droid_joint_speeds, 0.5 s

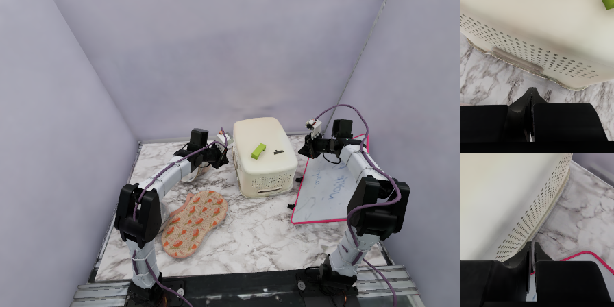R joints -13 107 90 -28 -43 -34, 485 -317 172, 65 55 -53, 63 -77 -3, 5. L joints -24 115 94 -17 32 20, 467 24 154, 40 -75 -53, -87 -50 4, 0. Camera -66 15 822, 65 -1 -76, -5 -100 -3

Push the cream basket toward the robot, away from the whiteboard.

[-0.01, 0.03, -0.12, 0.18, -0.07, 0.00, 1.00, -0.02, 0.03, 0.01, 0.02, -0.01, -0.02, 1.00]
